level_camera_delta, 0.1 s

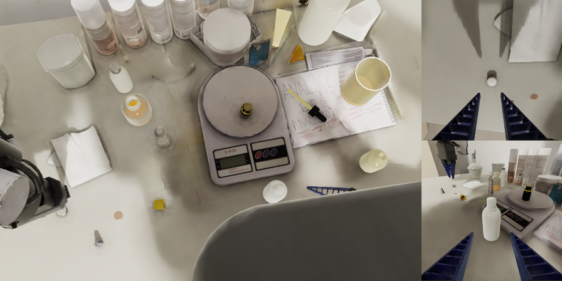R 174 831 65, -88 17 45, 46 -1 89, 60. L -296 836 55, 0 100 0, 92 0 39, 35. Camera 895, 0 98 22, 100 0 0

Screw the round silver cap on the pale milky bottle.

R493505503500500500501 L500507501500500500499
